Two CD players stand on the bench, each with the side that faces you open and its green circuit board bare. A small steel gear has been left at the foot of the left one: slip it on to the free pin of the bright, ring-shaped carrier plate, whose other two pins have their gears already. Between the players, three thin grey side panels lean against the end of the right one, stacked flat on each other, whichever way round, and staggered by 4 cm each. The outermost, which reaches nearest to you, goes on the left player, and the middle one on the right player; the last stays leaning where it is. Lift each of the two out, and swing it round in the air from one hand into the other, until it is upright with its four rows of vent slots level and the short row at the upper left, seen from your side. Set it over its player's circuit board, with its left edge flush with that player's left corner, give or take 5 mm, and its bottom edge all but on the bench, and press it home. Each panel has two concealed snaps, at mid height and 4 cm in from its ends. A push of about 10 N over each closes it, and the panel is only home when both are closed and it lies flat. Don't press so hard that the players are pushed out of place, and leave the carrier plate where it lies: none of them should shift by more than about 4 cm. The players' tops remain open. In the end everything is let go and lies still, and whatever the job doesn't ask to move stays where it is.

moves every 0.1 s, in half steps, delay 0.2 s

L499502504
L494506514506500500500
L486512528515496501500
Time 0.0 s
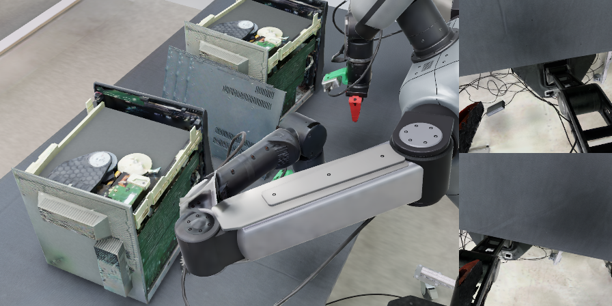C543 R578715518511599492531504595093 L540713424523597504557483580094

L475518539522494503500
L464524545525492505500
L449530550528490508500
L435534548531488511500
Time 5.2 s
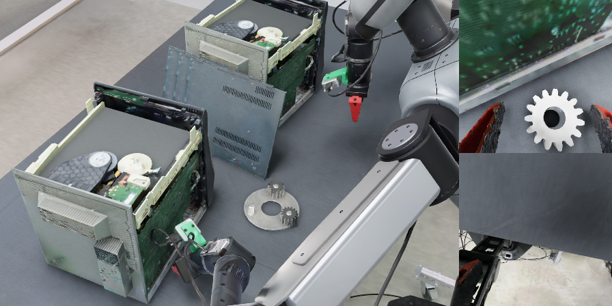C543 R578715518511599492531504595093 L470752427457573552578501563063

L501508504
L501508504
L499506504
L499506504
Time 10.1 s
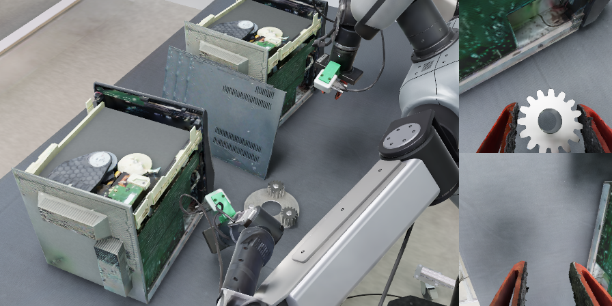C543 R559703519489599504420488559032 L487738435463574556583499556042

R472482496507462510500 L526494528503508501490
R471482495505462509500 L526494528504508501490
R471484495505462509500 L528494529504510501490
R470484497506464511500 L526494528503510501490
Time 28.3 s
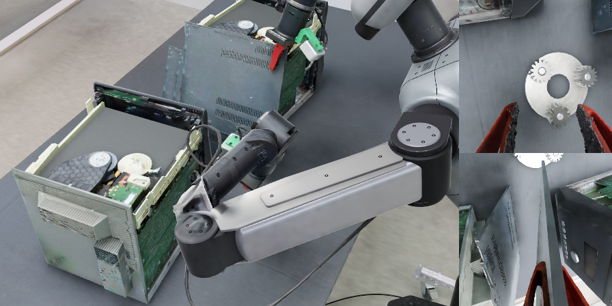C543 R520672503468593484441467427004 L508715454487591540558474577043

R496476474496510495497 L495486504496490493500
R498476473498508494497 L495488504498490492500
R498478473498508494497 L497488503498490492500
R497480471496510493497 L497488503498490492500
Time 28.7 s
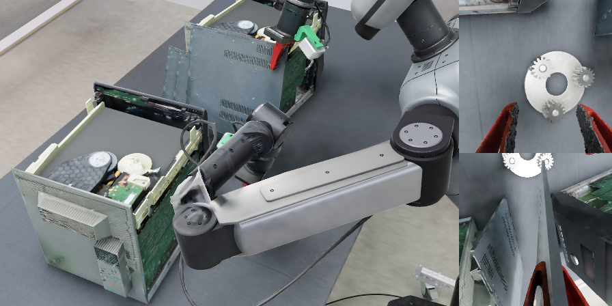C543 R520669499472594482434468432004 L507713454489592537550473582043

R499480471496510493497 L495486504498490492500
R499480471496510493497 L497486503497490490500
R498480473496508495497 L497486503498490492500
R498482473496508493497 L497488505498490492500
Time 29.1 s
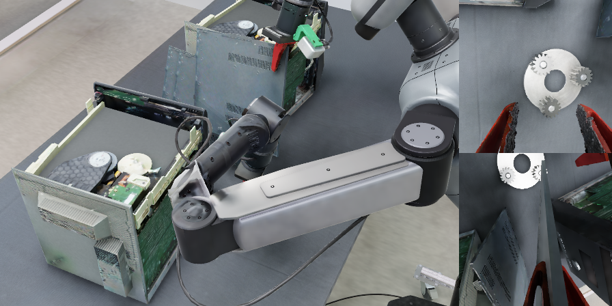C543 R520667494476595481428469437004 L507711453492594534543472586043

R500484473496510493497 L497488505498490492500
R499484471496512493497 L497486505498490492500
R500484468496512493497 L497486503498490492500
R499484471496510493497 L497488505498490492500
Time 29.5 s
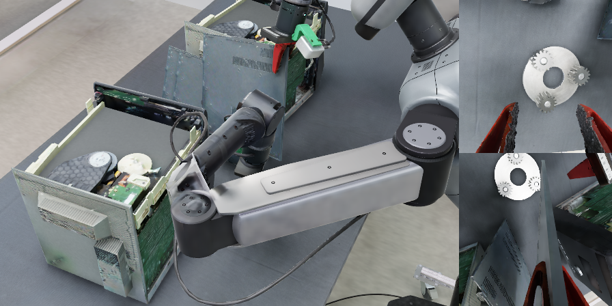C543 R521664488481596479422472444004 L507709453495595531534472590043

R501484470498510492497 L497488505498490492500
R499484471496512493497 L499486504495490491500
R501484470496510493497 L497486505495490491500
R501486470495510491497 L497486505498490492500
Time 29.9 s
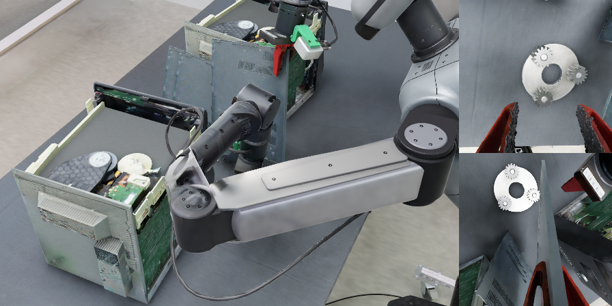C543 R521662482484596477416475452004 L507707452499596528525473593043

R502486472495512491497 L497488505498490492500
R499488471496512493497 L497488505498490492500
R501488470496512493497 L497486505497488490500
R500488468495514491497 L499486504497488490500
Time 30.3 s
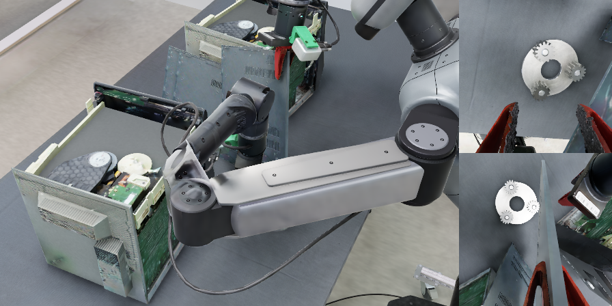C543 R521661477488596474411478460004 L507705452502597525517475595043

R503488470495512491497 L497486505498490492500
R501488470495514491497 L500486506495490491500
R503488470494516489497 L500484506494488489500
R503488470494516489497 L498484507495486491500
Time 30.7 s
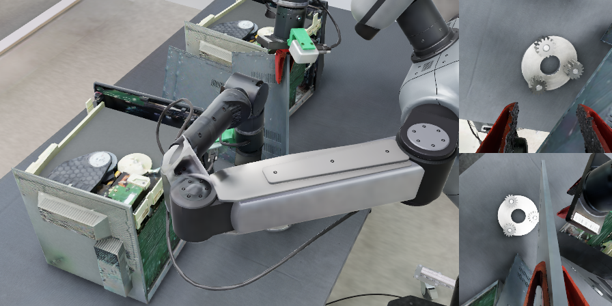C543 R521659471492595471407483469004 L507703452507597523508477597043

R503490470495514491497 L498484507497488490500
R505490471494516489497 L498484507496488489500
R505490471494520487497 L498482507494486489500
R510494472495524485497 L499480509493482485500
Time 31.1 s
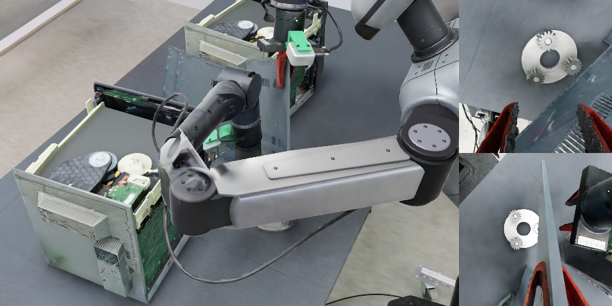C543 R522658465495595468403489480004 L507700452512597520497480598043

R512496473495528483497 L499478509493480483500
R515502481496532480497 L497476509490478482500
R511506488496534480497 L497472511490478480500
R510516499495532478497 L498472513489478478500
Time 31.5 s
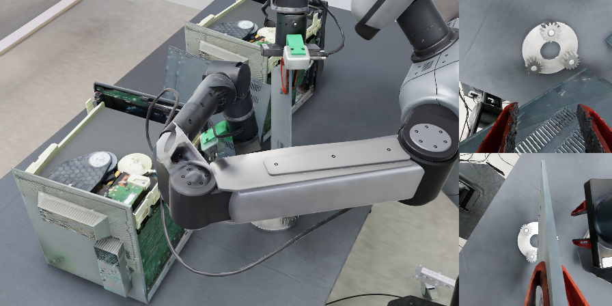C543 R524658460499594465400499499004 L507697453521596517482487597043

R511522503493530477497 L498472513489476478500
R512526511493528479497 L500476513490478480500
R509526516495526483497 L499478511493480483500
R505524523495526485497 L499480511493482483500
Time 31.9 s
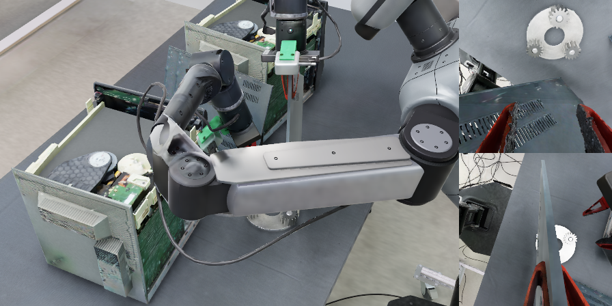C543 R526661459504592462403513521004 L508691454533593514465499594043

R502522525495524485497 L499480509493484483500
R502522525496522487497 L499482511493484485500
R502524525496522487497 L499482511493484485500
R502524527496522487497 L499482511491486486500
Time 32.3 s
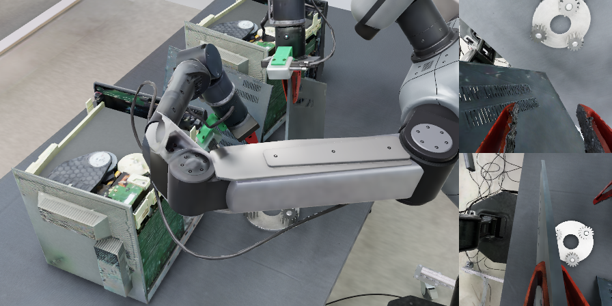C543 R527665462506591459410523536004 L508688456542590513454509588043

R502522527496520489497 L499484511492486488500
R500522525496520489497 L504486511494486487500
R500522525494520489497 L503486510493486485500
R500522525494520489497 L501486510493486485500
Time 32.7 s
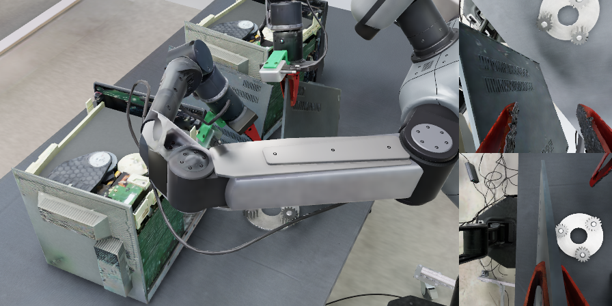C543 R527670465507590456417529547004 L508685457549586513446518582043

R498522526495522491497 L504488511494486487500
R495522525495522491497 L508490512493486485500
R495520525495520491497 L508492512493486485500
R488518523496520493497 L511498513494486487500
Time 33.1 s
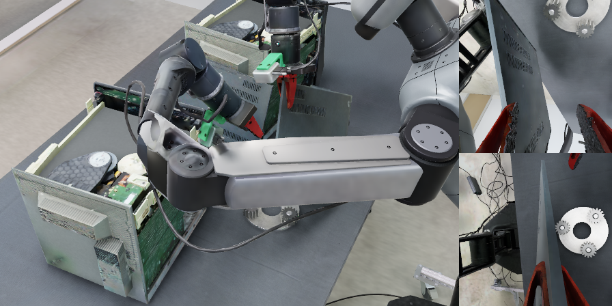C543 R526674469505588454426535557004 L509682458556582514440527575043

R483516520497518497497 L513502515496486487500
R482514516496516499497 L515502514496488487500
R489508512495512497497 L511502509497492490500
R492496507497506497497 L509506508
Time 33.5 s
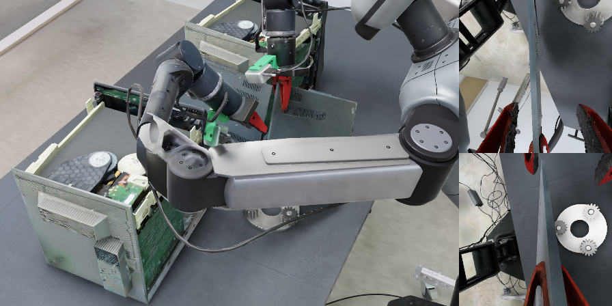C543 R523678472502587451433537565004 L511681460561577517436536568043

R490488503 L509510508
R490484501 L510512505
R490482501 L510510505
R493484498 L508510506
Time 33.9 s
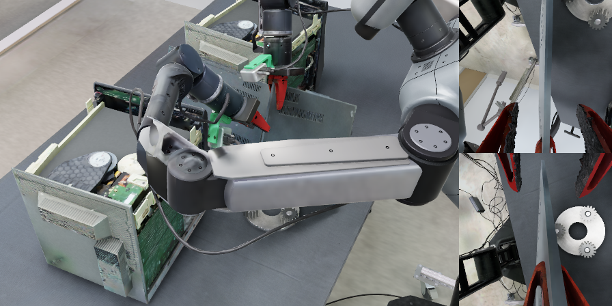C543 R521678473501586450436539566004 L512682461563576518435539566043

R493486498 L508510506
R495486497 L508508504
R496486499 L508508504
R497488499 L508508504
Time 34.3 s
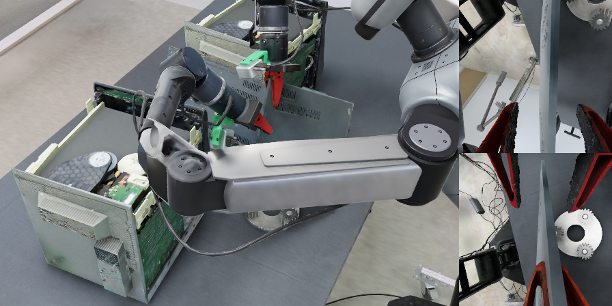C543 R519676473500586450436539566004 L513683461563575518435539566043

R497488499 L506508505
R497490499 L506506505
R497490499 L506504505
R498492501 L506504505
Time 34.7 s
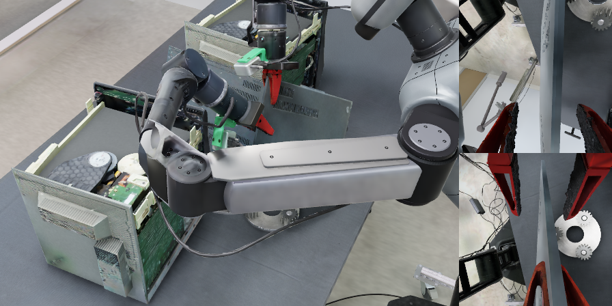C543 R518674473500586450436539566004 L514684461563575518435539566043

R500490500 L504506505
R500490500 L506506505
R500492500 L506506505
R499492498 L506506505
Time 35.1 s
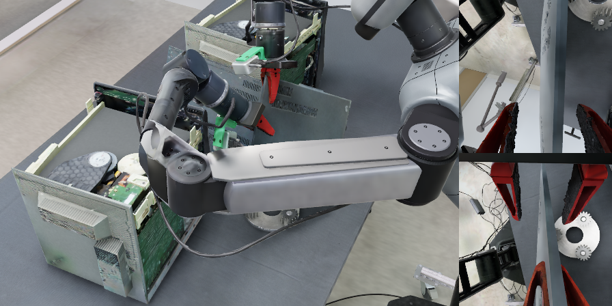C543 R517674472500586450436539566004 L514685462563575518435539566043

R499492498 L504506505
R500490500 L506504505
R500490500 L506504505
R498490501 L505506503
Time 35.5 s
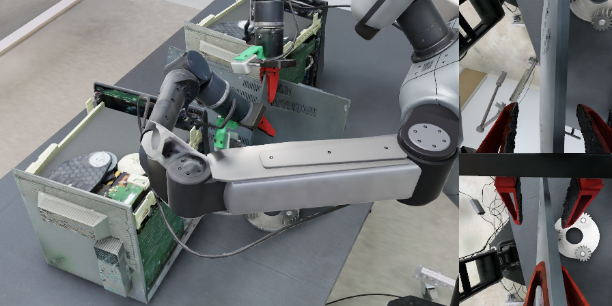C543 R517673472500586450436539566004 L515685462563575518435539566043

R498492501 L503506503
R500492500 L504506505
R500492500 L504504505
R500492500 L504504505
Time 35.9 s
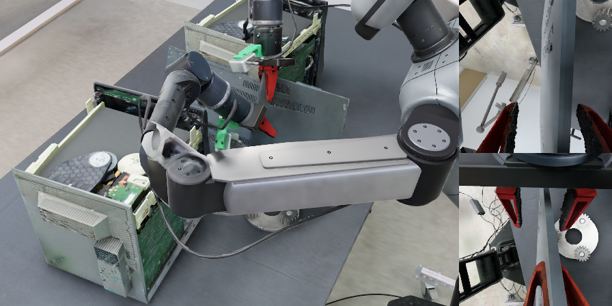C543 R516672472500586450436539566004 L515686462563575518435539566043

R502494499 L503502503
R502494499 L503502503
R503496501
R504496501
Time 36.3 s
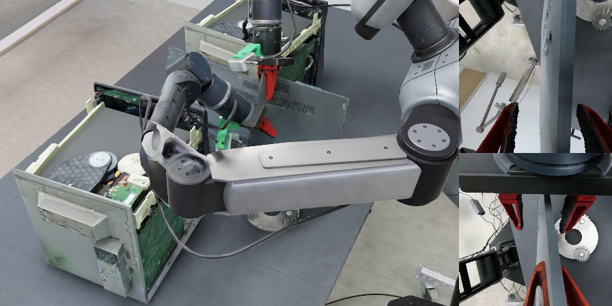C543 R516672472500587450436539566004 L515686462563575518435539566043

R503496501
hold
hold
hold
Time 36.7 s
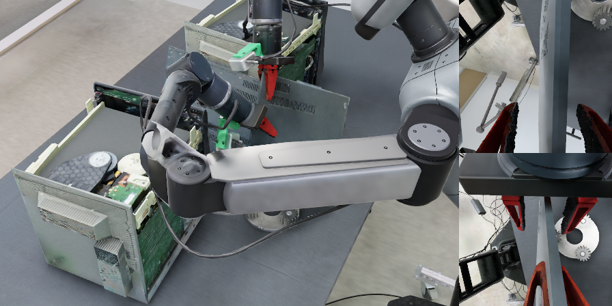C543 R516671472501586450436539566004 L516686462563575518436539566043

hold
L500500500500500500460
L500500500500500500460
L500500500500500500471
L500500500500500500491
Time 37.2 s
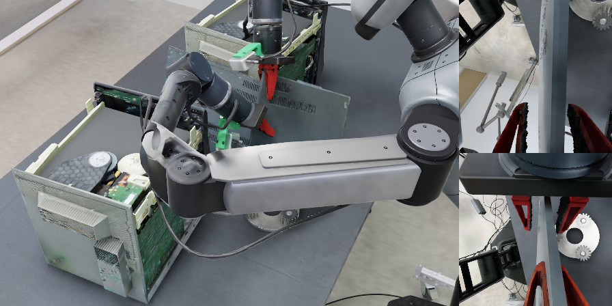C543 R516671472501586450437539566004 L516686462563575518436539566019

hold
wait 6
R501496502500500500529 L499504498
R501492504500500500529 L499508496
R497484509501500502520 L501512491
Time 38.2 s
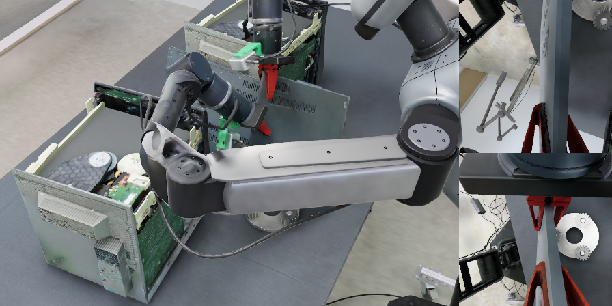C543 R516671472501587450436539566008 L516687462563576518435538566004

R497480516 L505512488
R494474521 L504516486
R493474525 L501516485
R493474523 L501516485
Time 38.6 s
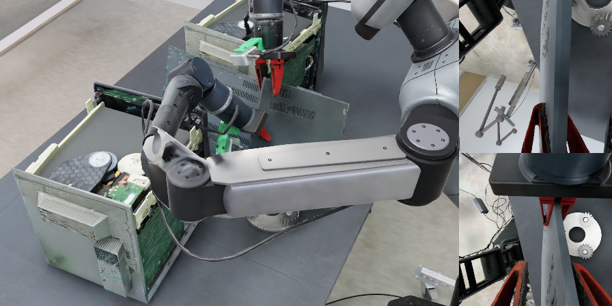C543 R517668472502586449436540566031 L516690461562577517435538566004

R495474523 L502516487
R495484518 L503508491
R498492521501500510500 L499502484506496492496
R504498526499496515500 L495498478511494488496
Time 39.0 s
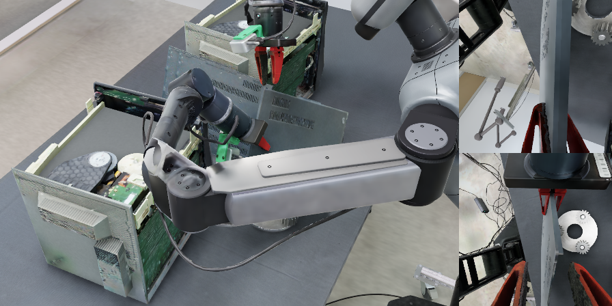C543 R517662475502586449436540566031 L516694459562576517435538566004

R505506530497494524500 L488498470513492488496
R505512530498496526500 L488498470515492489496
R507516529497496524500 L489496472514490491496
R509520529497496524500 L489496472514490491496
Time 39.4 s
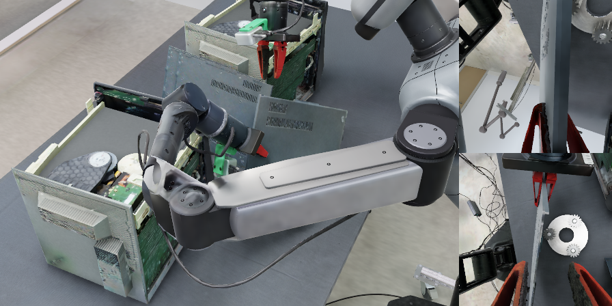C543 R517662479494585448431534564031 L514696455565572523436536568004

R509526529496494527500 L487496471517490493496
R510528526495494525500 L487496473515490493496
R510528526495496525500 L487496473515490493496
R512530524497494524500 L488496475515490493496
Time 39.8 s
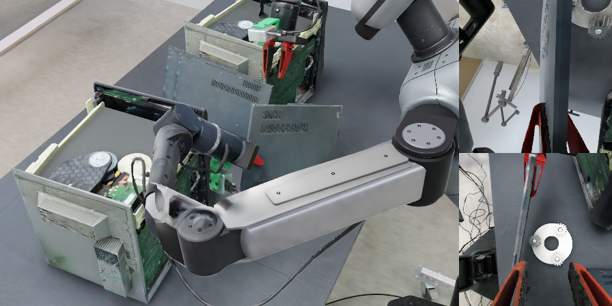C543 R519665482482582446423522560031 L511696450565568534434530569004

R511530522497494522500 L486496477515490493496
R510530520497496522500 L486496475515490495496
R512532519497496522500 L486494475515490495496
R512530519497494522500 L486494475513490496496
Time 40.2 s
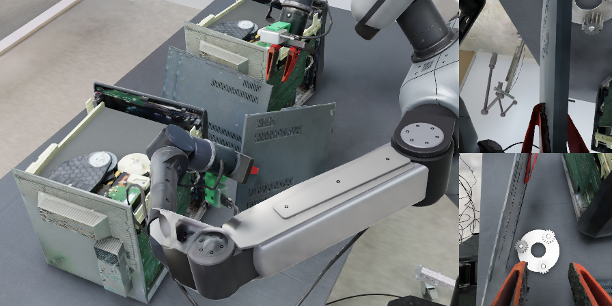C543 R521669485471577443418510556031 L509697446565563543432523569004

R512532519495494523500 L486496477513490494496
R512532519495496523500 L485496478513490496496
R514534517497496522500 L484498476513490496496
R513534515497496522500 L482498476513488496496
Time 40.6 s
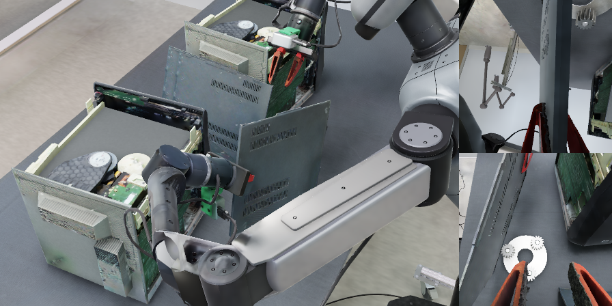C543 R523673488461570440414497552031 L506698441563558551429517569004

R513534515497494522500 L482498476513488496496
R513536515498494521500 L482496476514488498496
R512536513498496521500 L479498475512488498496
R513536508497496522500 L478500476512488498496
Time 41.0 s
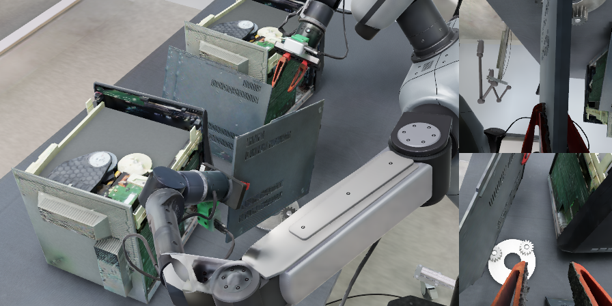C543 R524678490453562437414484548031 L504699437561553559426510567004

R515536508498496521500 L478500478512488498496
R514538506500496521500 L480500477512488498496
R513538502498496521500 L479502475512488498496
R513536500498496520500 L478502476512488498496
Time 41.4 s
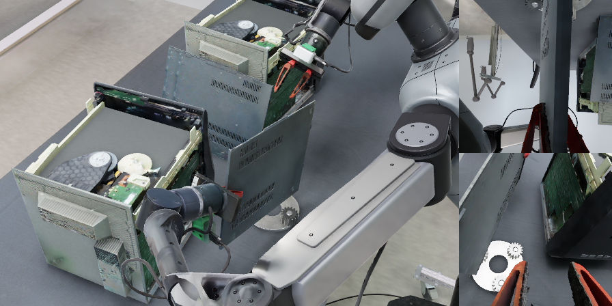C543 R526683491446554435416470545031 L500700433556549566423503564004

R510538499502496518500 L478502478510488499496
R507538496502496518500 L480502477510488499496
R506538492502496518500 L480500477510488499496
R505538488504496518500 L478502478508488499496
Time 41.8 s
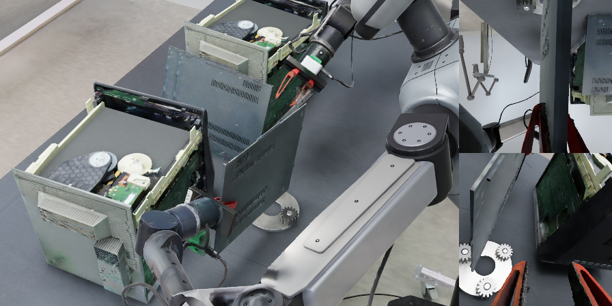C543 R526688491440545434420457542031 L497702428552545572420497560004

R504536486505498515500 L478502478509488501496
R503534482505498515500 L479502479509488501496
R502532480505496515500 L481502479508490499496
R501532477505496515500 L481502481508490499496
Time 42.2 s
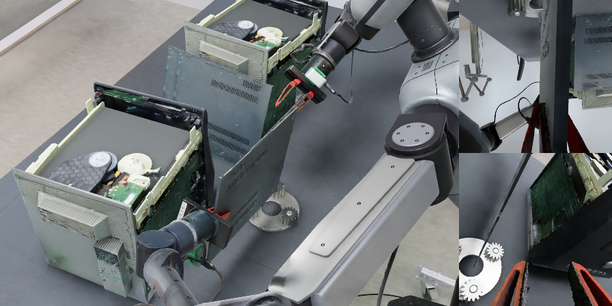C543 R526693491436540434425447540031 L494704425548543577417492556004

R497530476505496515500 L482502483508490499496
R496530474506498513500 L481502481508490499496
R496530474506498513500 L481502481506490500496
R496526474504496513500 L482500483506492500496
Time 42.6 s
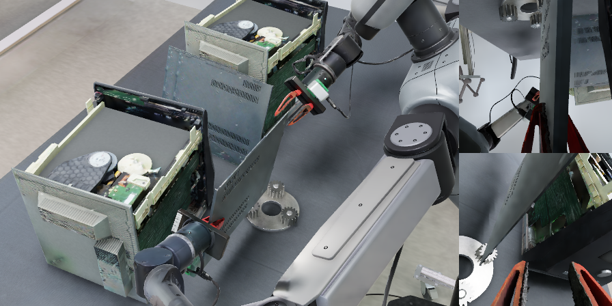C543 R525698487433535434432436536031 L491706421542539582415486551004

R494526475504498513500 L483500485506492500496
R493524473506498513500 L483500485506492500496
R494526468506498513500 L484500484506492500496
R492524469506498513500 L484500482506492500496
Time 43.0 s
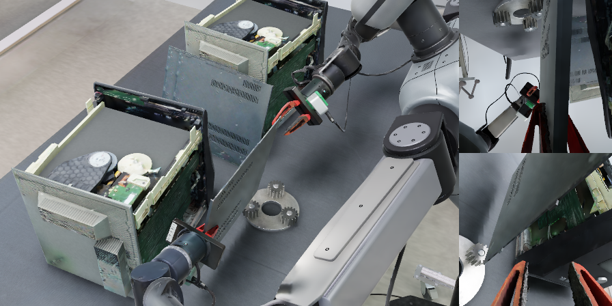C543 R523702484431531435438428532031 L488708418538538584413482547004

R493524471506500511500 L484500484506492500496
R493522471506500511500 L485500486506494500496
R493522471507500510500 L485500486506494500496
R491522471507500510500 L485500486506494500496
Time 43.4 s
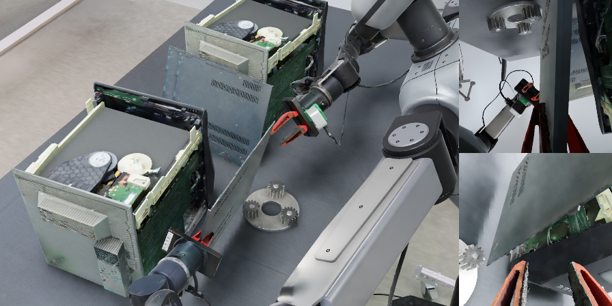C543 R521706480428529437444422528031 L485710415534536587413479544004

R490520470506498511500 L486500488506494500496
R490520470506498513500 L486500488506494500496
R491518471506500511500 L488500489504494499496
R490518470505500509500 L488500489504496499496
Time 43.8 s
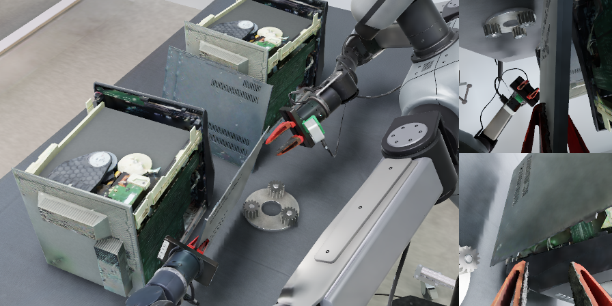C543 R519710476426527438450417523031 L483712413531535588412475541004

R488516470507500510500 L486500490506496500496
R488518470507500510500 L486500490506496500496
R488516468506500511500 L489500491504496499496
R488518470506500511500 L488500495504496501496
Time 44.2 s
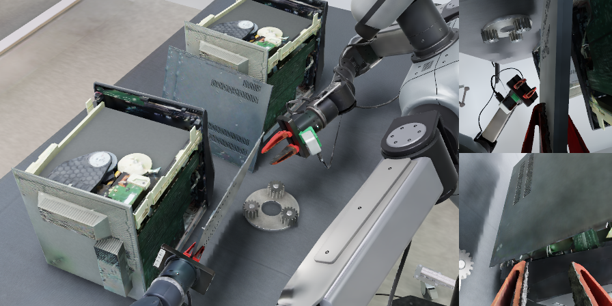C543 R517713472425525439455413519031 L481714410529535589412473539004

R491516471506500511500 L488500495506496500496
R488514470506502511500 L489500497
R487514471507502510500 L491500497504498499496
R486514469507500508500 L489500499504500501496
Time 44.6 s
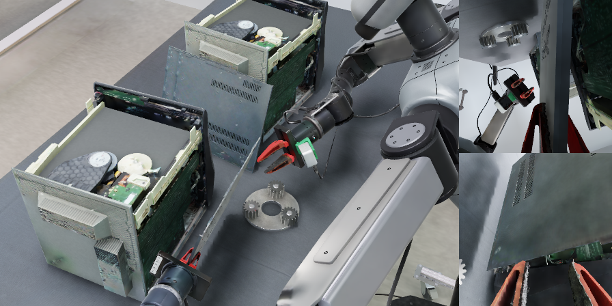C543 R513716468422523441462409515031 L479716408526534590412471537004

R486514469507500508500 L489500497
R486514469507500510500 L489500497504498501496
R486514469506502511500 L489500499
R489512472505502509500 L491498497504498501496
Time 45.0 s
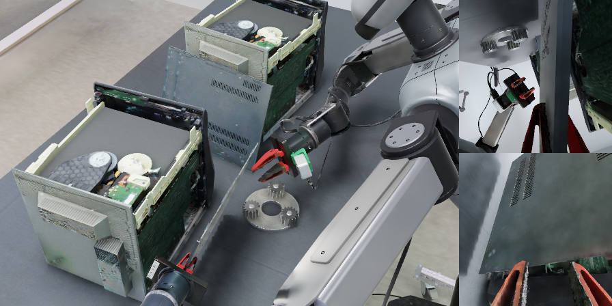C543 R510719464421521443468406510031 L477718407526534590413469537004

R488512470505500509500 L490498501
R485510471507500510500 L490498501
R485510471507500510500 L489498504
R487508471505500509500 L489496506506500498496
